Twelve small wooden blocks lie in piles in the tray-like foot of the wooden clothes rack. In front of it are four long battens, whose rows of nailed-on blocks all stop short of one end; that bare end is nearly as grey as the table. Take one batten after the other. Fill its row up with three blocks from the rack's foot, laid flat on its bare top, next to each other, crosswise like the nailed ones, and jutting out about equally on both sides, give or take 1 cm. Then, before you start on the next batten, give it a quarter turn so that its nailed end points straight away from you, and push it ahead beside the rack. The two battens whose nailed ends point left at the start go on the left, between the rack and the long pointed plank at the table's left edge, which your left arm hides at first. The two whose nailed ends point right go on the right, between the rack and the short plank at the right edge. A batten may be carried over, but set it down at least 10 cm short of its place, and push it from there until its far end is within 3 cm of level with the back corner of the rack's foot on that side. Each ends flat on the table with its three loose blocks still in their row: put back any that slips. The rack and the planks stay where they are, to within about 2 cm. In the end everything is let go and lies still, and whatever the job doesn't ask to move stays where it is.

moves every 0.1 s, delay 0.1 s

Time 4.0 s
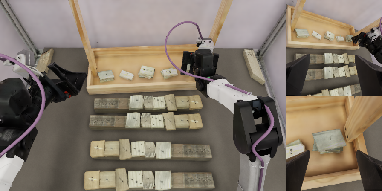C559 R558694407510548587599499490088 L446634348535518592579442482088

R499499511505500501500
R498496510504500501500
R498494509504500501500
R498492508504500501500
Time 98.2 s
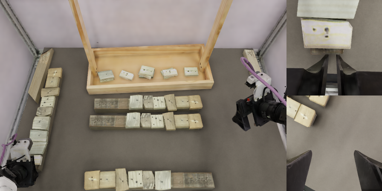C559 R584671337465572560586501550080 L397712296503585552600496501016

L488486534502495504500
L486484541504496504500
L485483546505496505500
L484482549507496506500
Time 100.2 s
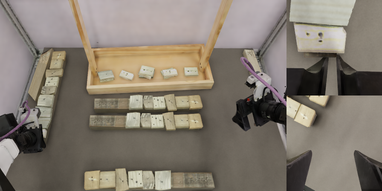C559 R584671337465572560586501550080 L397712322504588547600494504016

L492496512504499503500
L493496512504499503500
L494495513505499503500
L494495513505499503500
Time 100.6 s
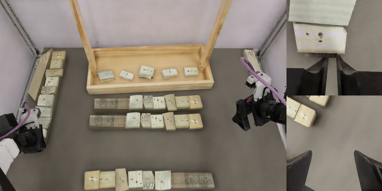C559 R584671337465572560586501550080 L397712322504588547600494504016

L494495513505499503500
L494495513505499503500
L494495512505499503500
L494495510504499503500
L495495508503499502500
L496496507502499502500
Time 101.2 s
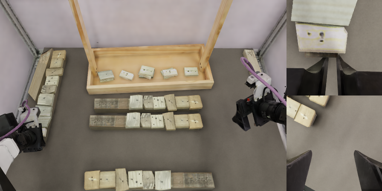C559 R584671337465572560586501550080 L397712323503587549600495504016

L496497505
L497497504
L497497503
L498497502
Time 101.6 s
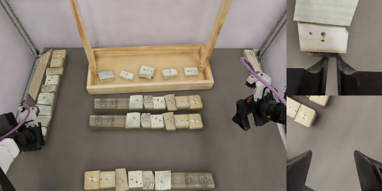C559 R584671337465572560586501550080 L396711324502587550600495505016

L498498502
L498498502
L498498502
R496502508500502500507 L499494496
R492503517501505501507 L500490489
R487506530501508501506 L502484481
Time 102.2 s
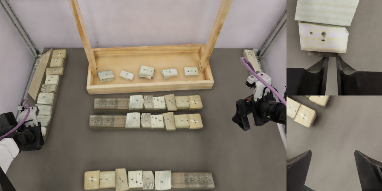C559 R583671338464571560586501550086 L395711324501586550600496505016

R485509539501512501500 L503478473
R487510542500515500500 L505478466
R489508546501517500500 L508478466495501497500
R490504548503519499500 L512477471493502494500
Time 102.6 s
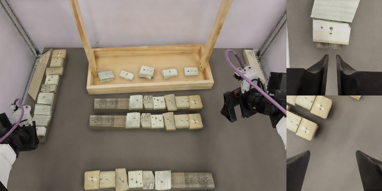C559 R576674346466572560589503546087 L393702322495583556600501507016

R490501551504519499500 L514473476492503493500
R495498539505516499500 L514482479493503493500
R495498539505516499500 L516483480493503493500
R495499540504517499500 L518483480493503493500
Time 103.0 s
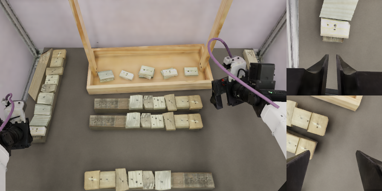C559 R572677358473572564593503536087 L393692322495582557600502507016

R489500548504517499500 L518475484495503493500
R492500538504514499500 L516480486496503494500
R493502536504515499500 L521481492499503494540
R494500537504516499500 L525483498502504494540
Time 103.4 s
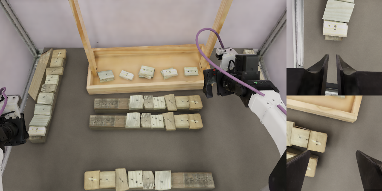C559 R567680369480572567597503525087 L393682322495581558600502506026

R489498546505517499500 L529478506505505494540
R486502550505517499500 L530475516510505494526
R486505548504518499500 L530476521512504495522
R489504544504518499500 L527481522512504495511
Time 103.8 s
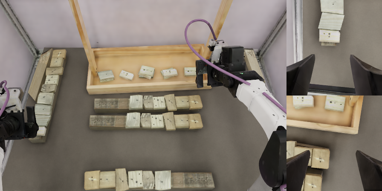C559 R561681383487570570599503515087 L399675328498575566600501502079

R490504544504518499500 L523485521512503495500
R491505543504518499500 L518486518511502496500
R493506538504516499500 L515489514509501496500
R495515533502515499500 L512494506505501497500
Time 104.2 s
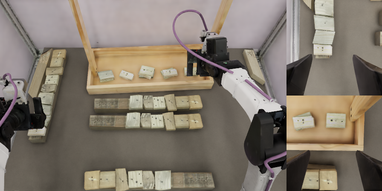C559 R557683395494568573600503505087 L403670335501568574600500499080

R496522528501514499500 L509499499502501497500
R500528525501512498500 L506503494500501497500
R502531518501510498500 L506504493499501497500
R504523512502508498500 L506505492498501497500
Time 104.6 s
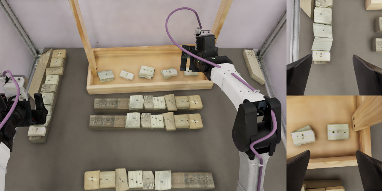C559 R554690403500569573600503497087 L404668338501564577600500499080

R505516511504507499500 L507506491498501497500
R505511510504506499500 L506506491498501497500
R505514509504505498500 L506508491497501497500
R506519506502505498500 L504511492496501497500
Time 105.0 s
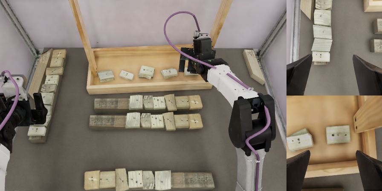C559 R554695406502568574600503494087 L405667337502562578600499498080

R507520503501505498500 L503513493495500498500
R508519502500504498500 L502510495496500499500
R508517502500504498500 L501506498
R508516502501504498500 L498502500
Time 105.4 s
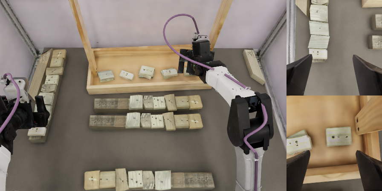C559 R554699407502567574600504494087 L406669335504565576600497497080

R507517502501504498500 L498501501
R507516501500504498500 L498501501
R507513501500504498500 L498501501
R507511500500504498500 L498501501
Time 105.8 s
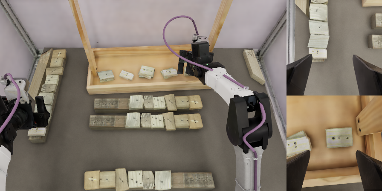C559 R554701407502567574600504494087 L406669335504565576600497497080

R507508500500504498500 L498500501
R507507500500504498500
R507508499500504498500 L498499501
R506508499500504498500 L499499501
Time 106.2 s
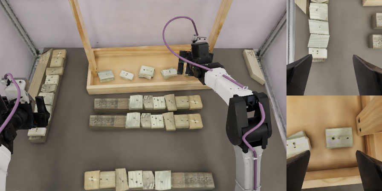C559 R554701408503567574600503493087 L406670335504565576600497498080

R505507499500503498500 L499499501
R504504500
R502501500
hold
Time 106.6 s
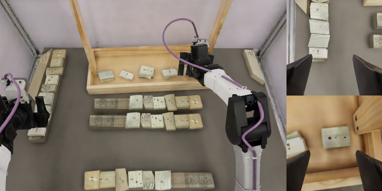C559 R556704407506567574600501491087 L406670335503565576600497498080

hold
hold
hold
hold
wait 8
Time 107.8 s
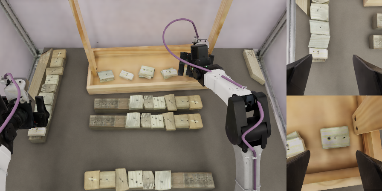C559 R556704407506567574600501490087 L405670336503565576600497498080

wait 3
R502503506502500500500
R505507512504500500500
R504507512504500500500
R504514513504500500500
R504520511
R503521510
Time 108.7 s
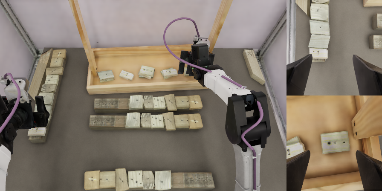C559 R556703410506564577599503490087 L405670336503565576600497498080

R503521508
R502517507
R501513508
R501510508
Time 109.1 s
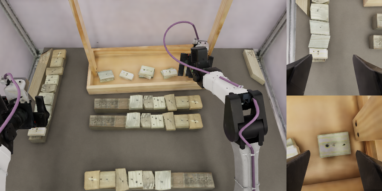C559 R557709411507564576599502489087 L405670336503565576600497498080

R501511508
R501511508
R501510508
R501507507
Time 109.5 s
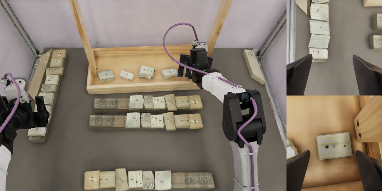C559 R557711411506564576599503489087 L405670336503565576600497498080

R501503507
R501502507
R501502506
R501502506
R501502506
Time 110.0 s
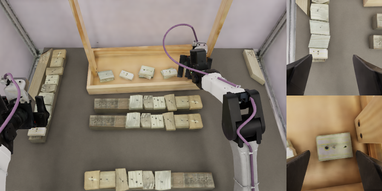C559 R557713412506564576599502490087 L405670336503565576600497498080

R501499505
R501498504
R500498502
hold
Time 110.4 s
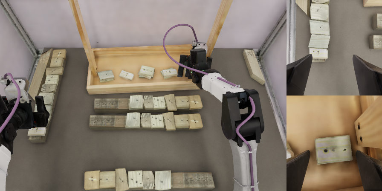C559 R557713413506564577600502490087 L405670336503565576600497498080

hold
hold
hold
R499500499500500500460
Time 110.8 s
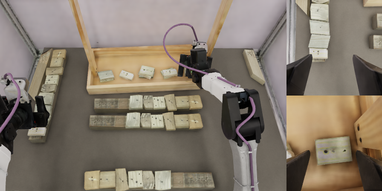C559 R557713413506563577600502490087 L405670336503565576600497498080

R499500499500500500460
R500500499500500500460
R500500499500500500460
R500500499500500500460
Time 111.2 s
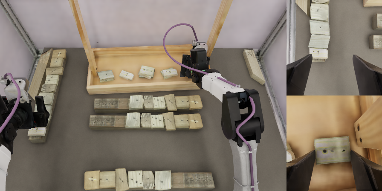C559 R557713413506563577600502490066 L405670336503565576600497498080

R500500499500500500460
R499483502503500500490
R499467504507501501490
R499458502506501501490
R500450500506501501490
R500433495506501501490
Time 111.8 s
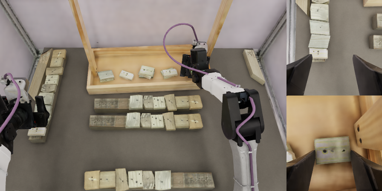C559 R557711414506562578600502490066 L405670336503565576600497498080

R500419491505501501490
R500428492505501500490
R497428483504498500490
R494433474502495500490
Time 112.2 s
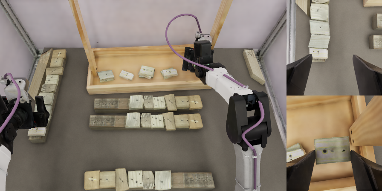C559 R558695413506559581599503491066 L405670336503565576600497498080

R491447459500490499490
R488457450500486499490
R488470451499485499490
R487480453500483499490
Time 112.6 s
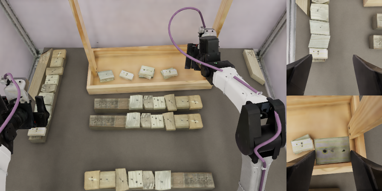C559 R556683401500559580600502499066 L405670336503565576600497498080

R486487455501482499490
R486491456501482499490
R485487456503481499490
R484482458505480500490
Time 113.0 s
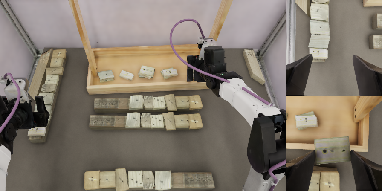C559 R555685390490563577599501512066 L405670336503565576600497498080

R483482454506479500490
R482483453506478501490
R482485453505477501490
R482488453504477500490
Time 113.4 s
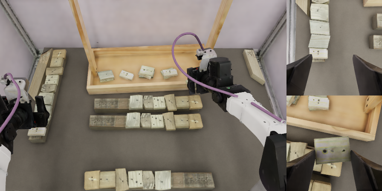C559 R551684374475561575595501531066 L405670336503565576600497498080

R482490451504477500490
R483492449503477500490
R483494448503477500490
R483494448502477500490
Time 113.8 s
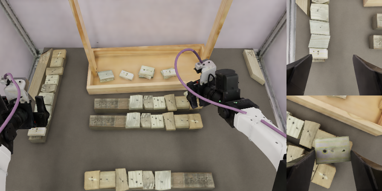C559 R548683362463560571589499546066 L405670336503565576600497498080

R483499445501477500490
R483502443499476499490
R484505441498476499490
R485505440498476499490
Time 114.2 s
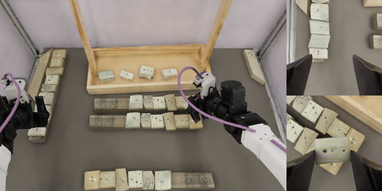C559 R544681347449558564577497564066 L405670336503565576600497498080

R485507439498476499490
R485508438497476499490
R485508438497476499490
R486509437496477499490
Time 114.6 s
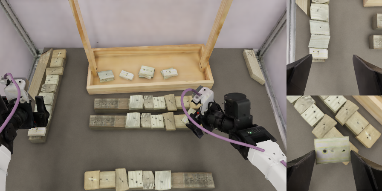C559 R541680333439557554563494578066 L405670336503565576600497498080

R487511436495477499490
R488511435495477499490
R488512436494477499490
R489513435494477499490
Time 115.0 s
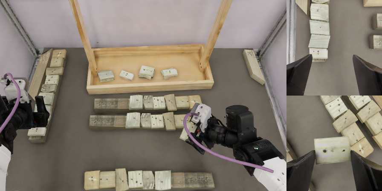C559 R537680318430558543547492588066 L405670336503565576600497498080

R489513434494477499490
R490514434493477498490
R491520435491478498490
R492527438489478497490
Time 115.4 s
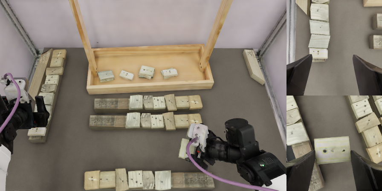C559 R534680303424558529528490595066 L405670336503565576600497498080

R495532443488481496490
R497538454489485497490
R499538465491490498490
R500533475492493499490
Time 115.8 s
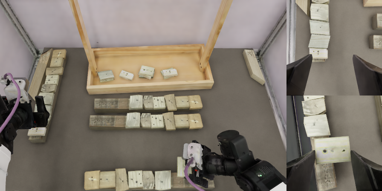C559 R532690291423563513514496599066 L405670336503565576600497498080

R496527484495495500490
R493520490497496502490
R492518492498496502490
R493518492497498501490
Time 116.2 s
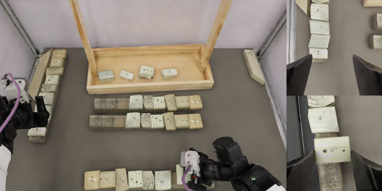C559 R531697289423563511511497599066 L405670336503565576600497498080

R494514493497499501490
R495513493497499501490
R496512494497500501490
R496513494496500500490
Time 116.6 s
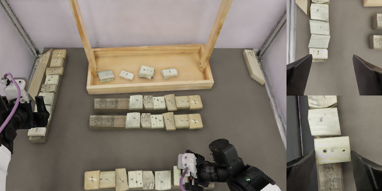C559 R530699289422562510509496599066 L405670336503565576600497498080

R495514492496500499490
R497512493496501499490
R499510493496501499490
R501508494496502499490
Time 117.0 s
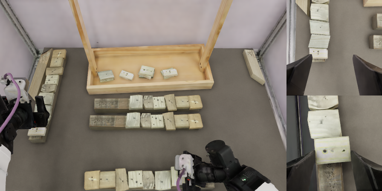C559 R528701289422562509508496600066 L405670336503565576600497498080

R502507493496501499490
R502508492495501499490
R503508491495500499490
R502507492495500499490
